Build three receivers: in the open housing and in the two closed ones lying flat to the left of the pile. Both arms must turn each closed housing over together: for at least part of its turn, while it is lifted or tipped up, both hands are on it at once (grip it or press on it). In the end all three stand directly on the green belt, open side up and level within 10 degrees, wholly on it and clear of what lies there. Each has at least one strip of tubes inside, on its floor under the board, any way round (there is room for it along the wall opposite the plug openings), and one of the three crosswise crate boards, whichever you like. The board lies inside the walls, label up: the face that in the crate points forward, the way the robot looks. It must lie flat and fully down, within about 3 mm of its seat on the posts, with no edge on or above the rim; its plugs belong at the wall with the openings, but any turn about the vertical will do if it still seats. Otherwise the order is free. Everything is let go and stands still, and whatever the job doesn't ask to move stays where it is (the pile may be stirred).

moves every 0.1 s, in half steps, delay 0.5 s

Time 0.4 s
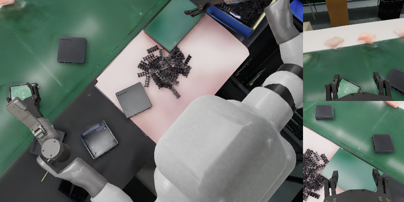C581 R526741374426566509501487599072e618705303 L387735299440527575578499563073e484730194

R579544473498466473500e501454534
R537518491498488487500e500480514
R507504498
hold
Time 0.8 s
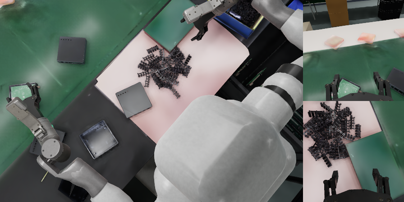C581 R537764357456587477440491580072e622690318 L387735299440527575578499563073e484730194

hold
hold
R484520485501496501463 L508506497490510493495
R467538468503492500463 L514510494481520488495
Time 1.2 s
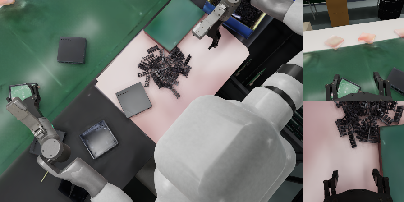C581 R547769354471591471429500570072e623682324 L387735299440527575578499563073e484730194

R473528471500494500475e486496520 L504498496487512493500
R470526474499492501493e483496523 L503498494487512493493
R470540471501490499500 L514508494481520488494
R471528475 L506500494487514493500
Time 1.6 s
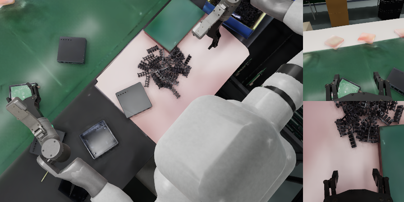C581 R546771353471591472428499570061e622683325 L388737299443531576580499560071e482730193

R484526490 L507500496486514492494
R497538503e487510507 L518510495480520486494
R496538496e487506510 L511506491477522486491
R494524494 L513508493477524486494
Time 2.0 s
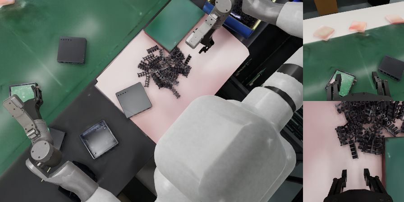C581 R540779346473592470424499565036e619685327 L390738297456545578587499550063e473727190

R484514485 L511508491477524486491
R478510476 L511508491477522486494
R484504482500498500464 L511508491477522486491
R494504489500498500464 L513508493476524485494
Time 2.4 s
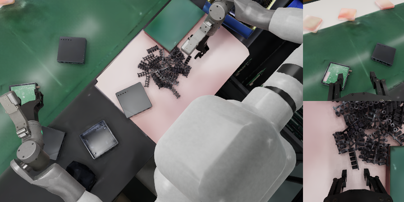C581 R539785345473591470424499565036e616689327 L394740296471558576592496539056e463723188

R499502496500500500477e499488510 L511510491476522485491
R499500499499500501489e500486511 L510508490477522486494
R501500501500500500489 L504504493486514492500e460454506
R500500503500500500489 L493500496494502500500e483478500
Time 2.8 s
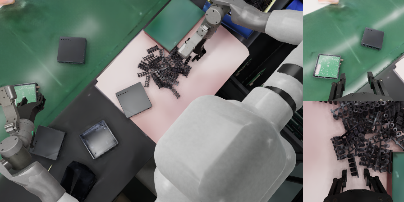C581 R536787342473592470424499565017e615690328 L398743294494573568597489521044e447712188

R507494507 L496500499
R513486513
R516470518
R516464515
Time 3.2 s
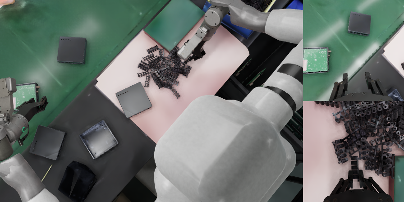C581 R536787342473591470424499565012e615689328 L401744293508581558598482511037e438704189

R510470513
R506476503
R501476499
R501478501e503466514
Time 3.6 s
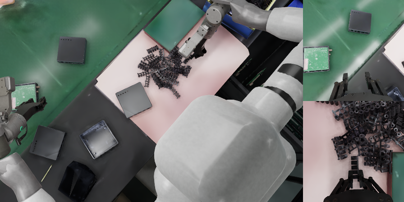C581 R537784344473591469424499565012e616687329 L400745293507581558598483511037e436702189

R501482501e502468513 Le493490493
R501486501 Le493488493
R500488500 L496500499
R500490500
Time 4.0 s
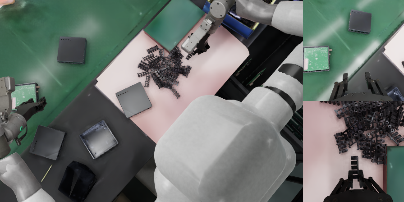C581 R538778345473591470424499565012e617681331 L400745293507581558598483511037e436701189

R501490501
R500488500
R501492501
R499496501
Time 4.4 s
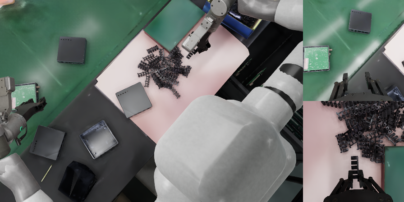C581 R539775345473591469424499565012e618677332 L400745292507582557598484511037e436700188

hold
hold
hold
hold
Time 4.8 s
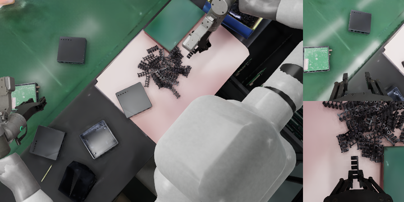C581 R539773345473591469424499565012e618676333 L401744293507581558598483511037e436700188

hold
hold
hold
R474492489499502504490e497506500
R412470459495504514490e486532500
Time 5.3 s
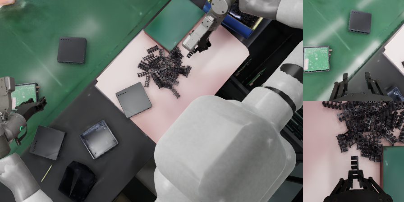C581 R538773345473591469424499565012e618675333 L400744293507581558598483511037e435700188

R342438422488504524490e465562502
R309406398485500530490e445574508
R326392398486496528490e438564512
R384416427492494520490e453540511
R451460467497496511490e477516506
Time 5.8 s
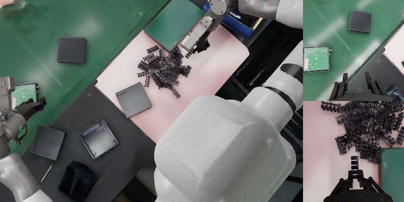C581 R532771342469590469425498567012e616679333 L400744293507581558598483511037e435700188

R489490492
hold
hold
hold
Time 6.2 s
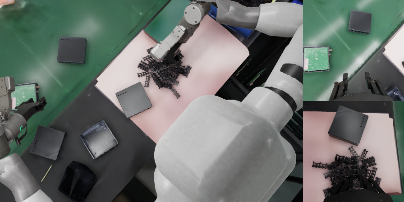C581 R500753324455580461426491567012e608689334 L400744293507581558598483511037e435700188

R487502496497502500490e492508500
R454506481490512504490e475526500
R410512460480524506490e450546497
R380520437476530502490e424562496
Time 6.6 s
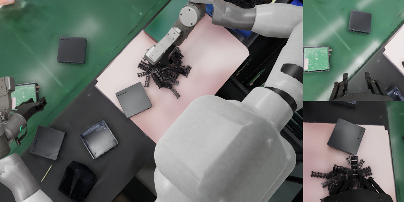C581 R498752323454579460426490567012e604692335 L400744293507581558598483511037e435700188

R363526414477532498490e397566494
R361530388480526492490e375562491
R378536370488516483490e357550487
R400536361501504476490e346532484
R430534365515494473490e347514480
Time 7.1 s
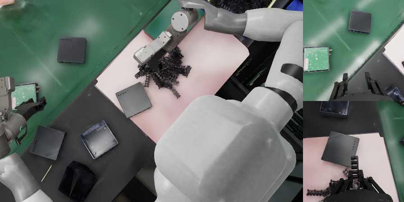C581 R482755316445574460438497579012e596698334 L400744293507581558598483511037e435700188

R454528383527488476490e358498477
R477522411531484480490e381486476
R489514442528486485490e411484480
R494506469518490493490e446488487
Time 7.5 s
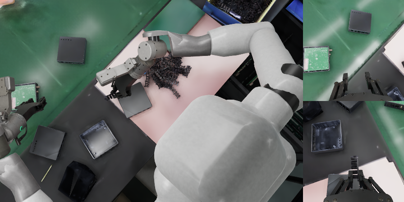C581 R458763292449577462452510587012e571708331 L400744293507581558598483511037e435700188

R497500492510494498490e479498490
Re500510489
Re505516486
Re505516486
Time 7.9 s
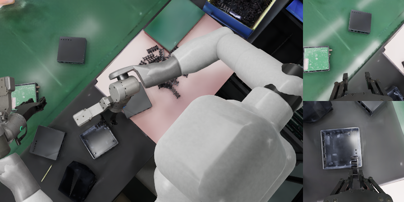C581 R452768273464590475446502584012e548708328 L400744293507581558598483511037e435700188

Re507516484
R480522489
R461542479
R464542476
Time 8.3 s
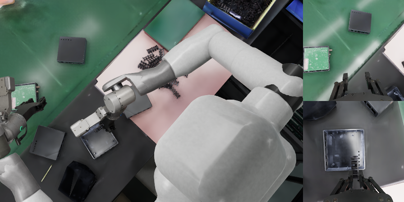C581 R452768272465591477444499583012e541705327 L400744293507581558598483511037e435700188

R474550483500502497490
R479564488e469492481
R491546492e477488495
R497528506
R496522501
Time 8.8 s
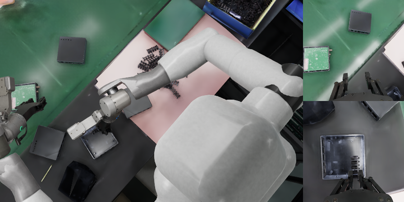C581 R446774269465591478444499583012e537705324 L400744293507581558598483511037e435700188

R500516500500500500514
R503506497500500500508
R500502497500500500505
hold
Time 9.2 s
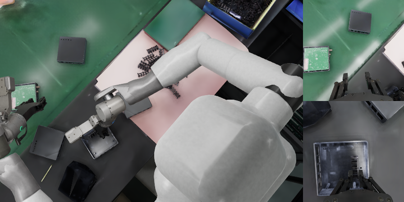C581 R444783268466591478445500583012e533705321 L400744293507581558598483511037e435700188

hold
hold
hold
hold
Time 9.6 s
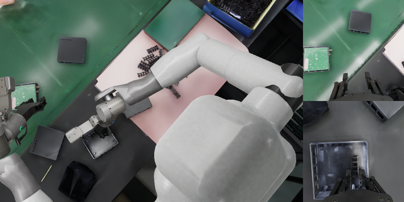C581 R444785268466591478445499583019e533705321 L400744293507581558598483511037e435700188

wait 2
R504466501
R506434503
R507416510e505470538
R513416515e508466544
R506450517
R499482507
R500498503
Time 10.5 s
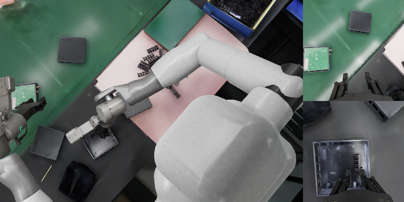C581 R445777267467592478445500583019e533703324 L400744293507581558598483511037e435700188

hold
hold
hold
R493520521497500506500
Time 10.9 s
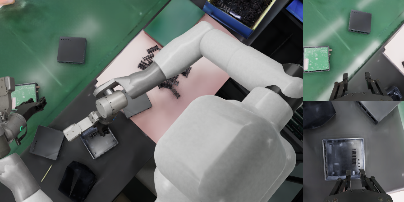C581 R447769269466591478445500583019e535699328 L400744293507581558598483511037e435700188

R485542541493500510500
R495538540497500506500
R498544523500500503500
R493554507e493500496
R500544506e493498496
R501528501
R497524497
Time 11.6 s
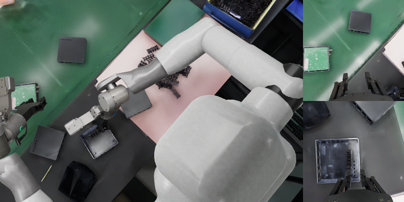C581 R445775275462589476445499583019e536699330 L400744293507581558598483511037e435700188

R500518497499500501481
R503508497499500501481
R501502499500500500491
hold
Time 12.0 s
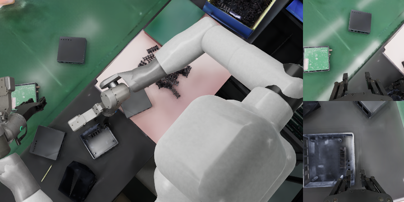C581 R444782276461589475445499583019e536699330 L400744293507581558598483511037e435700188

hold
hold
hold
hold
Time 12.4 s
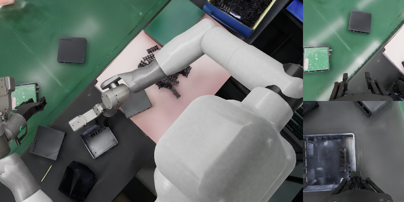C581 R444784275460588475445499583002e536699329 L400744293507581558598483511037e435700188

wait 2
R501462501
R501422501
R492432500
R490470499
R497496500
hold
R499496499
R499496499
